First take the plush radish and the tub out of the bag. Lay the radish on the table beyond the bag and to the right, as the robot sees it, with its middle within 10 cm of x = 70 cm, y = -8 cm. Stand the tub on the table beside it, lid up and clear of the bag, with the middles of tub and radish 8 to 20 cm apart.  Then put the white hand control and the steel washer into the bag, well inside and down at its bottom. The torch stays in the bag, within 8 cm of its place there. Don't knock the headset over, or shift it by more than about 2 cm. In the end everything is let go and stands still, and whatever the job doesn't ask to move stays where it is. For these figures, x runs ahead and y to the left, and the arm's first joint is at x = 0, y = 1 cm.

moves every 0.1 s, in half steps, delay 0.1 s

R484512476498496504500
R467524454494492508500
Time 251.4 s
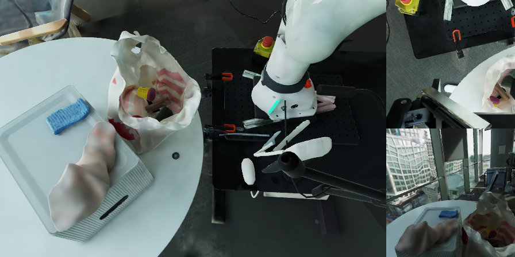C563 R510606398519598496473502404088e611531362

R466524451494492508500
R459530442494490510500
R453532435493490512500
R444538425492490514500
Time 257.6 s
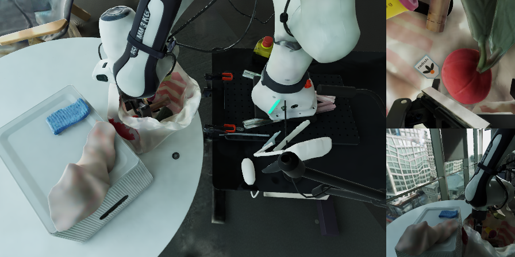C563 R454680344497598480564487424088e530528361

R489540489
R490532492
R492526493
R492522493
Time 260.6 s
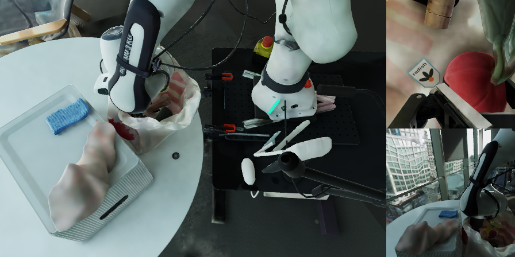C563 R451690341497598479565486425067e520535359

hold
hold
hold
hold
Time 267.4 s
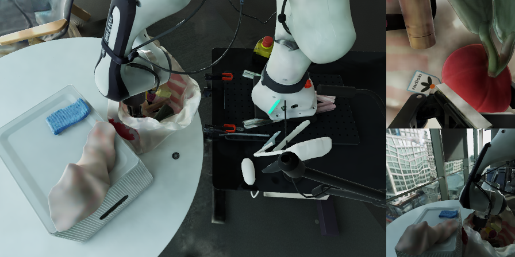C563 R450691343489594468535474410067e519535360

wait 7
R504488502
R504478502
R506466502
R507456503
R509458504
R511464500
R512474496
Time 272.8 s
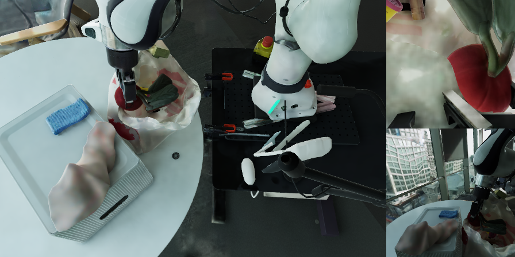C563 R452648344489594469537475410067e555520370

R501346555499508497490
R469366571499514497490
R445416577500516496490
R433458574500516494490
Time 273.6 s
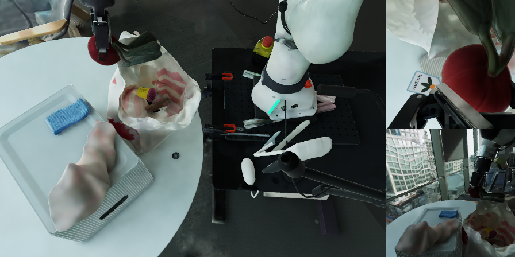C563 R440622361484594469528474407067e563519373

R425520551500512494490
R437516543500510496490
R432516544498510495490
R428516544497510497490
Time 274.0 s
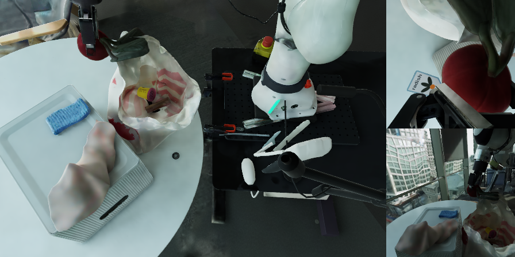C563 R431625368484594471523475406067e553520373

R420516547497512497490
R433514537495508496490
R430516538495508496490
R427516541495508496490
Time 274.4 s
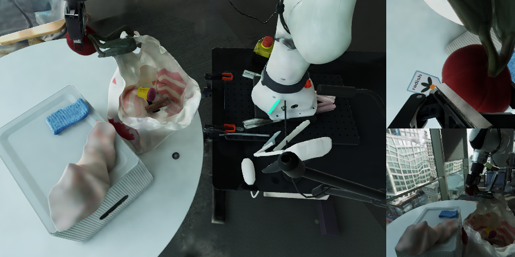C563 R422627375482595473518476405067e543522373

R420516547494508498490
R433514537494506498490
R430516538494506498490
R427518541496508498490
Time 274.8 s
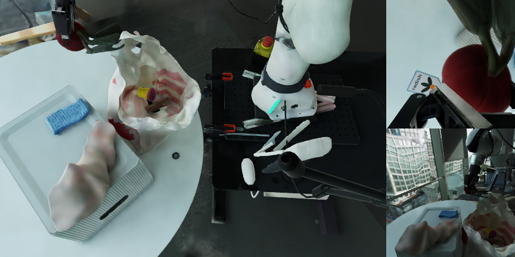C563 R412630382481595473513475404067e534526373

R420518547496508498490
R433514537496506498490
R433522537495508496490
R429530536494510498490
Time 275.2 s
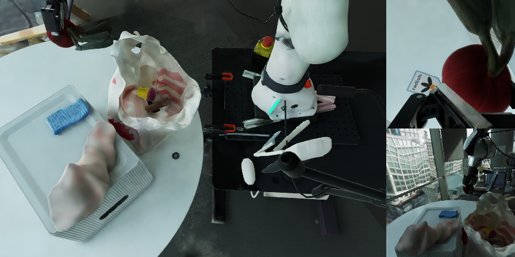C563 R403633388480595474509476403067e525531375

R423538540494512498490
R437534533494510498490
R441546528495508496490
R445556523495506496490
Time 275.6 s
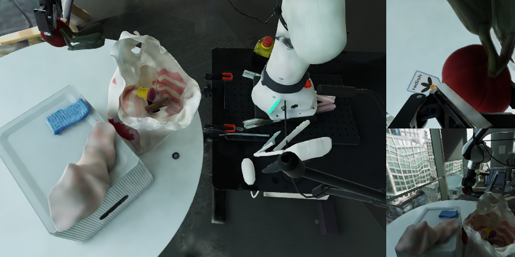C563 R394639394479594475505476403067e516538376

R443566522494506498490
R453554515496506498490
R458562509
R462570504
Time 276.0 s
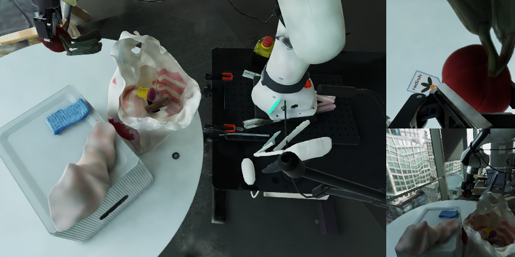C563 R389649398480595475503475403067e508545378

R462578502
R466566503
R468570504
R469574502498500506490
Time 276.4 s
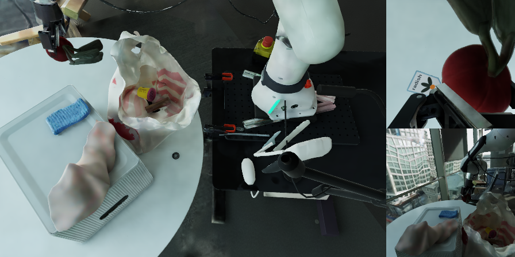C563 R386660399482595475501475403067e503552379

R469582502498500506490
R473566502498500506490
R473570502
R474566500498500506490
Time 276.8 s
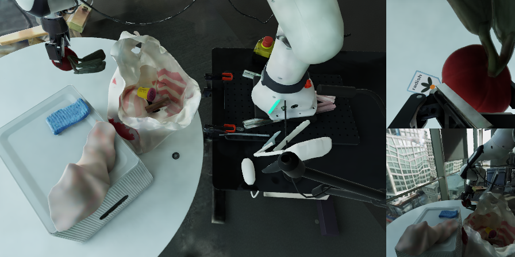C563 R385672399482595475502475403067e498558380

R474562500498500506490
R476550501498500506490
R478542502498502506490
R478532500498502506490
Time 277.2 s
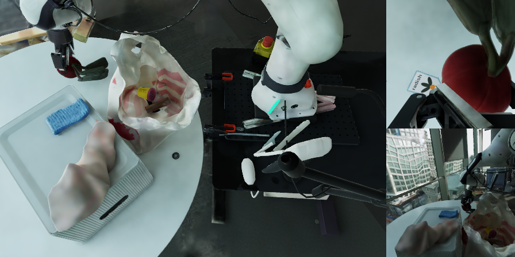C563 R384682399482595475502474403067e495564381

R480526501498502506490
R481520499498500506490
R481518499498500506490
R483516499500500506490
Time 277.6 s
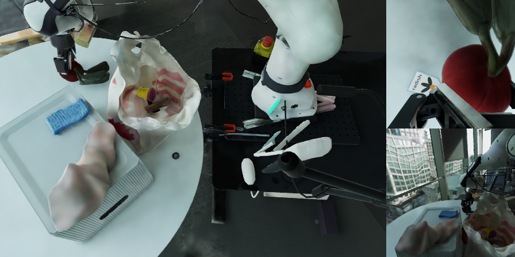C563 R383687399482595474502474403067e494568382

R483516499500502506490
R483516499500502506490
R485512500498500506490
R485506500498500506490
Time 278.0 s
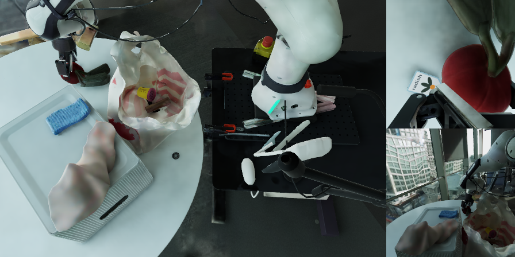C563 R383690399482595475502475403067e493569382

R485500500498500506490
R485498500498502506522
R487498499498502506522
R487498499498502506522
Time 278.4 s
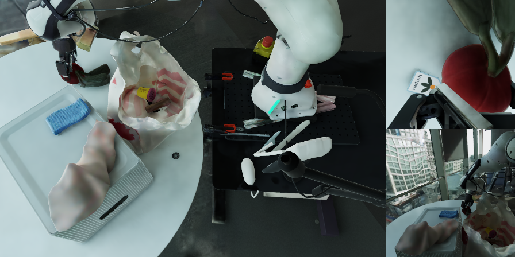C563 R383691399481595474502474403070e493570382

R489500500498500504515
R494500500499500502506
R496500500
hold
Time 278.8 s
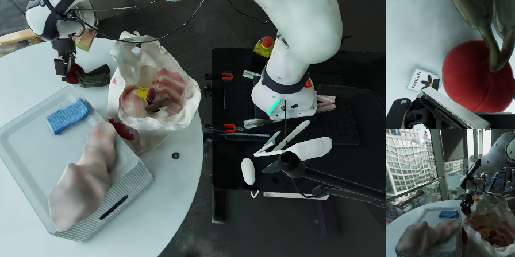C563 R381691399480594474502473404089e493571383

hold
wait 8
R508468507
R515438517
R527392518
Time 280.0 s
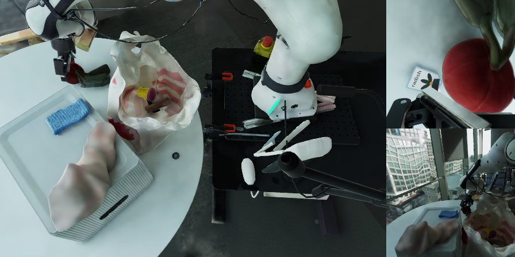C563 R381690399479594474502473404089e493570383

R543356517503500499500
R562334495504500495500
R568372487504500491500
R579376470507502488500
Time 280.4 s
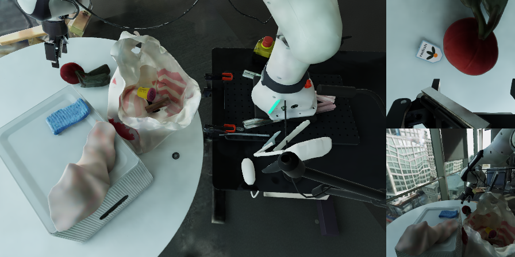C563 R379673402474593475503474403089e497561382

R587380456510506487500
R591372447512508487500
R606364436512508487500
R595398453509506489500
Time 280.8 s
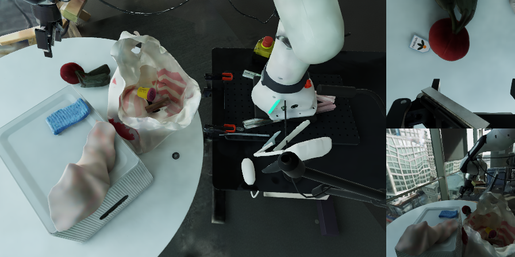C563 R384655397475594479501478402089e506548378

R608402452509508489500
R625416448512510487494
R644416438515512489494
R623438449511510489490
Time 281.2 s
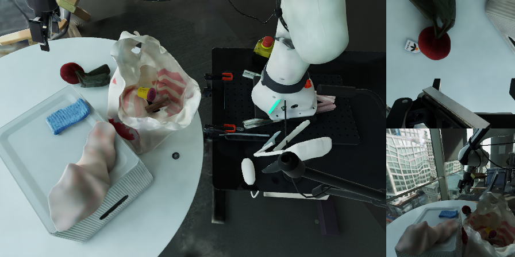C563 R393641389476596484499483401085e517537373

R619452452509510493494
R615466461510510496495
R617476463512510496500
R599482469510508497500
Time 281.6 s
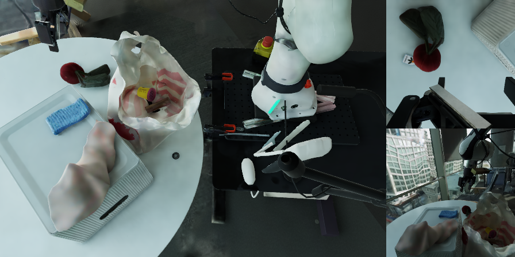C563 R405633381478597489495488401077e530528370

R601480464510508497494
R604478463510508497494
R610476459512510498500
R594478465509508499500
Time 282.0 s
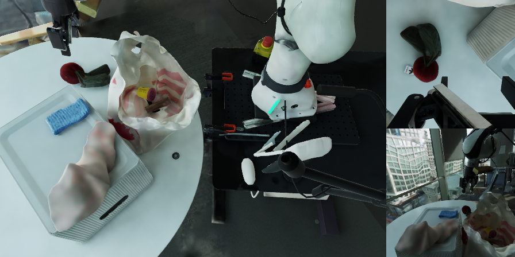C563 R415631375480598494493492401070e539524370

R598478462508508501495
R602480462510508502495
R609482456511510500500
R595486463509508499500
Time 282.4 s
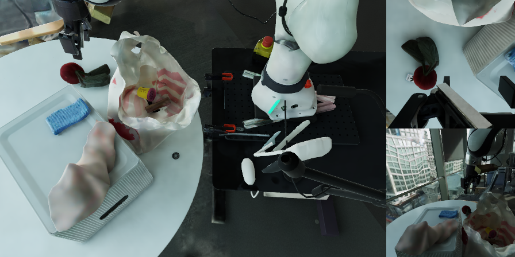C563 R425628369480598498491496401065e550521371

R598496467511508500491
R604510473513510499491
R614520471516512498493
R595518479513510499500
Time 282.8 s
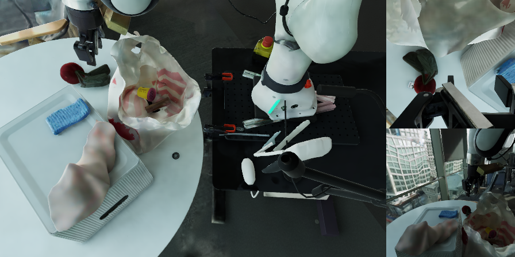C563 R436627363480598503488501401056e559519372

R580536494517512501500
R569556511522514500500
R563578519526516500500
R551566519522514500500
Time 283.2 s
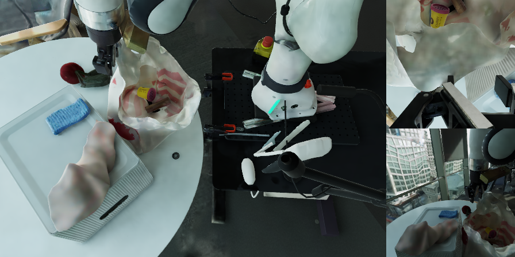C563 R445633360482598512484509402056e563519371

R534574523519512501500
R520580530517512501500
R513592538519512501500
R511580532515510500500
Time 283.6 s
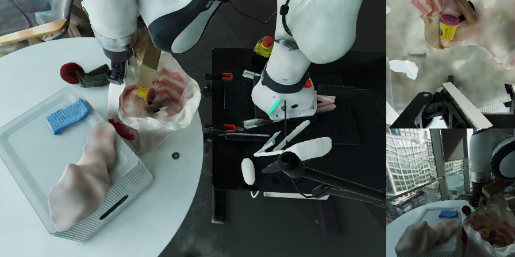C563 R450642362483596522479518404056e560519369

R509584532515510500500
R507586531515510500500
R506590533517512501500
R504578528514510502500
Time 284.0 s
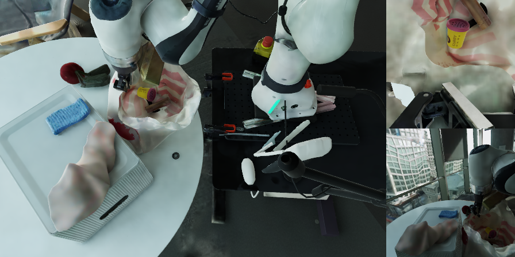C563 R451654366484594530475525407056e551520368

R501570524513508501500
R497560523513508501500
R495552522510508502500
R496544520510506502500
